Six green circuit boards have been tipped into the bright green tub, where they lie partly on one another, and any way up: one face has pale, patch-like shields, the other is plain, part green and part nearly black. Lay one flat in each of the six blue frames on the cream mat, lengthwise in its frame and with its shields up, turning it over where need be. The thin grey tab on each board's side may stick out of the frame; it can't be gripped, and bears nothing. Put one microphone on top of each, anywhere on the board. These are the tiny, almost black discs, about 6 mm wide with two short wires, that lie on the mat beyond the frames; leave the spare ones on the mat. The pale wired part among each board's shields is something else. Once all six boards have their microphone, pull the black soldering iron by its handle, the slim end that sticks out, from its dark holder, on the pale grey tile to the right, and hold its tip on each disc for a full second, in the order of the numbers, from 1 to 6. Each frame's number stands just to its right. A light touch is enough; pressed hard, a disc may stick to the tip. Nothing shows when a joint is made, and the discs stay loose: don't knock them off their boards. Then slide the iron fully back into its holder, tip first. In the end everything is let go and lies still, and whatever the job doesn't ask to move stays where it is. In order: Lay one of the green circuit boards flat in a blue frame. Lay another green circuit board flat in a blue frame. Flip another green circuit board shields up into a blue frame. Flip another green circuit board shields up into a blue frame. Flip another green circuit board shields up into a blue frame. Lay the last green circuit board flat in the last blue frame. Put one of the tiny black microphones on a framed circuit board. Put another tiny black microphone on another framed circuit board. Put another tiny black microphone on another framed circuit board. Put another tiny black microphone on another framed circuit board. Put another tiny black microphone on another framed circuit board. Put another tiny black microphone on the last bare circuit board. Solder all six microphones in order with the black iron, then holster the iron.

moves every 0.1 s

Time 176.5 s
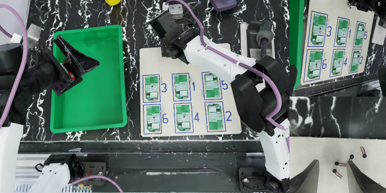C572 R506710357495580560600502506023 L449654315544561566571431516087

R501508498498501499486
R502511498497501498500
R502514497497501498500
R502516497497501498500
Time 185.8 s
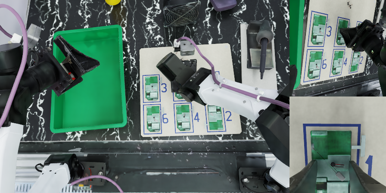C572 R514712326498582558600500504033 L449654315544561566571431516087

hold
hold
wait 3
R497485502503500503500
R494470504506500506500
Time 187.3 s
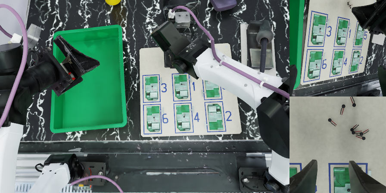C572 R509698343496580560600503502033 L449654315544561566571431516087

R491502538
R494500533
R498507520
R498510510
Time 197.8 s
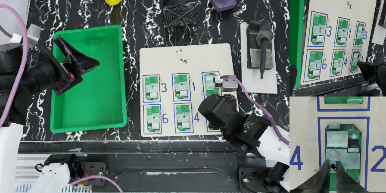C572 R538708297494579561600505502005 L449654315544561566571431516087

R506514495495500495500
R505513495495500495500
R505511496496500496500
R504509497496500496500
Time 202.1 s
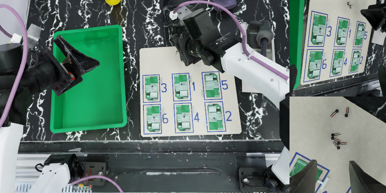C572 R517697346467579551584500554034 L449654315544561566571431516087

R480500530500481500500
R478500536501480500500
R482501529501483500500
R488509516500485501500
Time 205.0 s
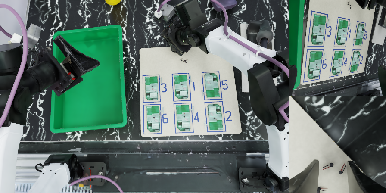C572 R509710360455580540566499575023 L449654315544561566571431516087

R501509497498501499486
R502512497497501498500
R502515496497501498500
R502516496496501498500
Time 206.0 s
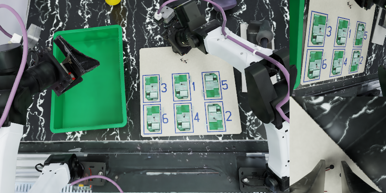C572 R509713359456581539566500575016 L449654315544561566571431516087

R501505498
R501504498
R502502499
R502501499
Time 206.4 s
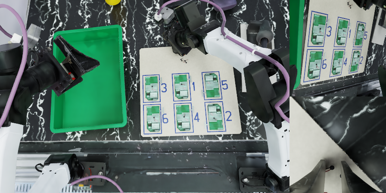C572 R509714359456582538566500575016 L449654315544561566571431516087

R502500499
hold
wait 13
R501501499500500500490
R501501499500500500490
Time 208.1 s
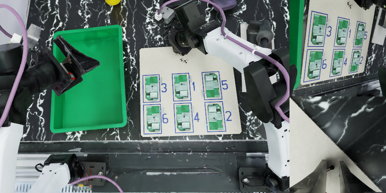C572 R510714359457582539566499575009 L449654315544561566571431516087

R501501499499499500494
R499501498
R499501498
R499501497
R499501498
R499501498
R499501498
R499501498
R499500498
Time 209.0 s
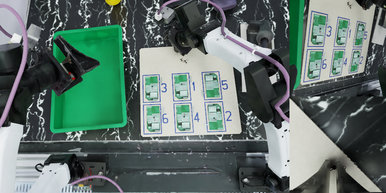C572 R510714359457582539566499575005 L449654315544561566571431516087

R499501498
R499501498
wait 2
R498485502503500502500
R497470504506500503500
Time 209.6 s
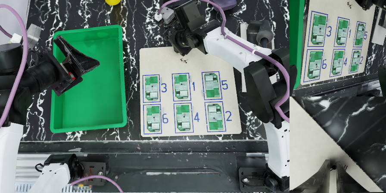C572 R510714358457582538566500575005 L449654315544561566571431516087

R502453498506500504500
R508435493508500504500
R515439485509501504500
R523455476508501503500
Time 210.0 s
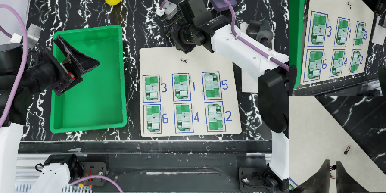C572 R512700354455580539565500576005 L449654315544561566571431516087

R530479469505501501500
R524495479504501500500
R522496482505501501500
R520491484508500502500
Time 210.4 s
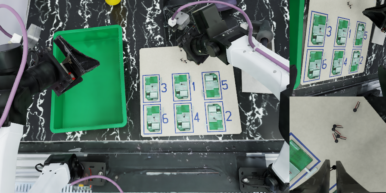C572 R520701342457583536566502575005 L449654315544561566571431516087

R524487478509500502500
R517483488510500503500
R517484489510500503500
R518489487510500503500
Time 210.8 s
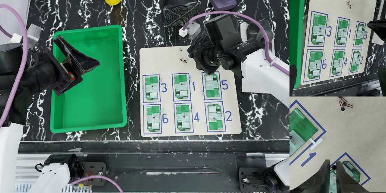C572 R527699334456582537565501576005 L449654315544561566571431516087

R523495479508500502500
R519494485508500502500
R511498496509500503500
R506505502509500502500
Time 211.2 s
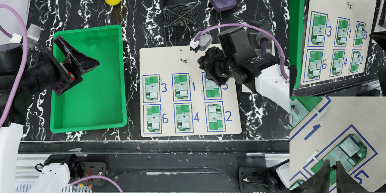C572 R533699326456582537565501576005 L449654315544561566571431516087

R505512503508500502500
R504510504508501502500
R503504509509501502500
R502500511510501503500
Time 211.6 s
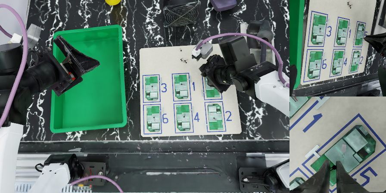C572 R535705322456583536565501576005 L449654315544561566571431516087

R501499511510501503500
R502500510509501502500
R502500509509501502500
R501499510509501502500
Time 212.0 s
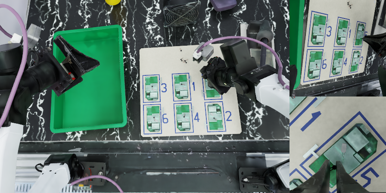C572 R536707322456582536565501576005 L449654315544561566571431516087

R501498510508501502500
R500495511508501502500
R500493512508501502500
R500494512508501502500
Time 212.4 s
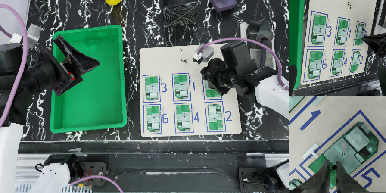C572 R536708322456582537565501576005 L449654315544561566571431516087

R500494511508501502500
R500494511508501502500
R500494510507501502500
R499494510506500501500
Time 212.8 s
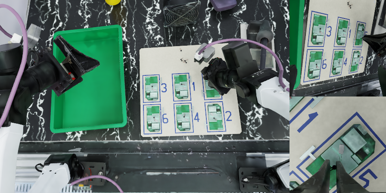C572 R536707323455580540565499576005 L449654315544561566571431516087

R499495508505500501500
R500498504
hold
hold
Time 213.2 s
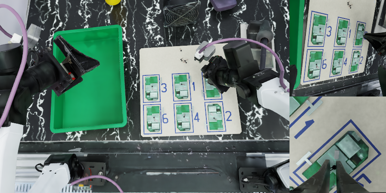C572 R536706325454578543565497576005 L449654315544561566571431516087

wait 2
R502505498497501499500
R503509497496501498500
R503512496495501498500
R503515496494500498500
R504517495493500497500
R504519494493500497500
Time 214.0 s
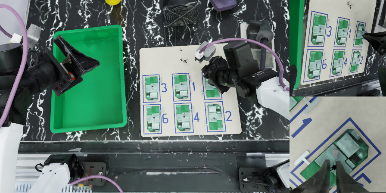C572 R537708324455579542565497576005 L449654315544561566571431516087

R503518494493500497500
R502515494494500498500
R502513495495500498500
R501510496495500498500
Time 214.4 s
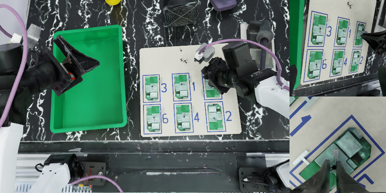C572 R537710324456580540565498576005 L449654315544561566571431516087

R501509496496500499500
R501509496496500499500
R501509496496500499500
R501508496496500499500
R501505497497500499500
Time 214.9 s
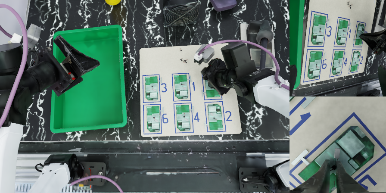C572 R537712323456582538565500576005 L449654315544561566571431516087

R500501498
hold
R499498501
R499498502
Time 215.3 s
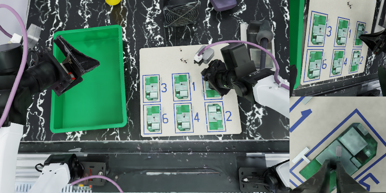C572 R538713322457582537565500576005 L449654315544561566571431516087

R499498502
R499498502
R499498502
R499498502
R499498502
R499498502
R499498502
R499498502
R499498502
R499499501
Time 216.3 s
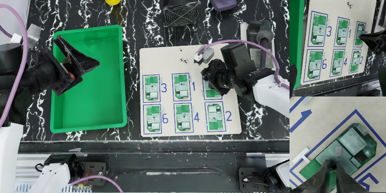C572 R537712323457582537565500576005 L449654315544561566571431516087

R499499501501500500531
R500500500500500500531
R500500500500500500524
hold
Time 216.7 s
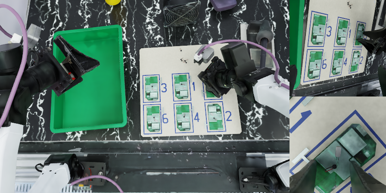C572 R537712323457582537565500576035 L449654315544561566571431516087

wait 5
R498477504506502503500
R497455508512504505500
R497438509514512505500
R499429509513519505500
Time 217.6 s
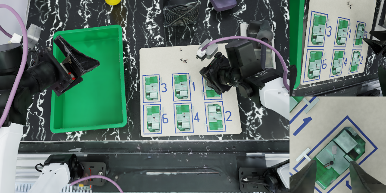C572 R537701325456577546569496572035 L449654315544561566571431516087

R506434508509526504500
R512442506504529503500
R527458507502530502500
R538469511501530501500
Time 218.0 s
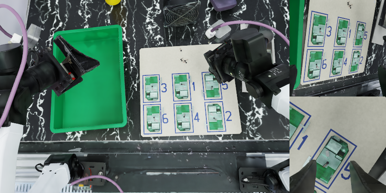C572 R538683329464570561583495555035 L449654315544561566571431516087

R537481509501524501500
R543489513501524501500
R544491516503524501500
R539490516504521501500
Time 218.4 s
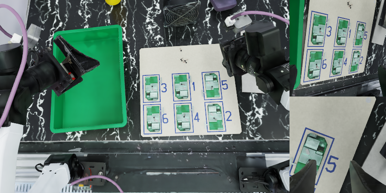C572 R550682332477571567593496536035 L449654315544561566571431516087

R540490518506522502500
R541490521507522502500
R537490521507520502500
R539491523508521502500
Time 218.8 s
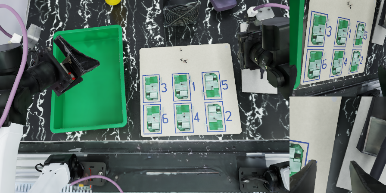C572 R561681336489570571598497518035 L449654315544561566571431516087

R540493525508522502500
R536494524508520501500
R539499525508521501500
R537501525508521501500
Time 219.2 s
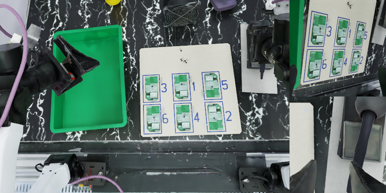C572 R571682341501568573600498500035 L449654315544561566571431516087

R535502524509520501500
R528507519508517501500
R519509515508513500500
R513512510506511500500
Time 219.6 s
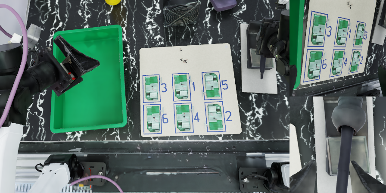C572 R578684347510564576599500487035 L449654315544561566571431516087

R512518505504509500500
R511520501502508499500
R511518500502508499500
R511516500502507499500
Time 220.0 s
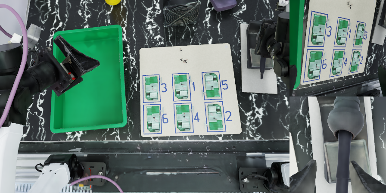C572 R579688348513563577599501483035 L449654315544561566571431516087

R510515499502507499500
R510516498502507499500
R510515498501506499500
R509513498501506499500
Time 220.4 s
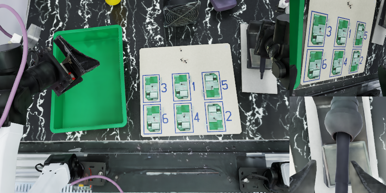C572 R579690349514562577598501481035 L449654315544561566571431516087

R509510497501505499500
R508508496501505498500
R508508495500504498500
R507509495500504498500
